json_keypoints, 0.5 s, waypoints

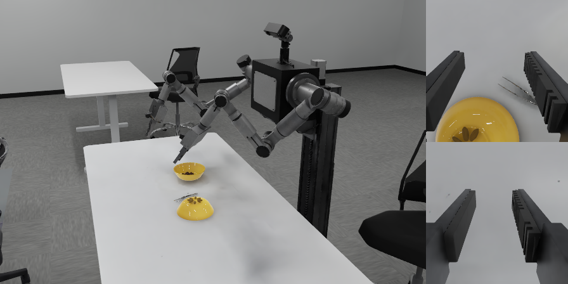R 547 -388 153, 42 0 -91, -1 -100 0, 24. L 521 97 198, 51 -27 -82, -60 -80 -11, 39. Camera 940 1680 869, -32 -88 -34, -94 34 0
{"right": {"points": [496.4, -387.2, 261.8, 546.9, -365.3, 152.8, 546.7, -409.8, 152.9]}, "left": {"points": [460.3, 129.4, 296.5, 503.4, 73.7, 194.9, 538.6, 120.7, 201.3]}}

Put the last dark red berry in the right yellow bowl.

{"right": {"points": [496.5, -387.1, 261.7, 547.0, -365.0, 152.8, 546.7, -410.1, 152.8]}, "left": {"points": [386.3, 330.8, 276.7, 440.4, 295.6, 171.2, 449.7, 354.4, 173.2]}}
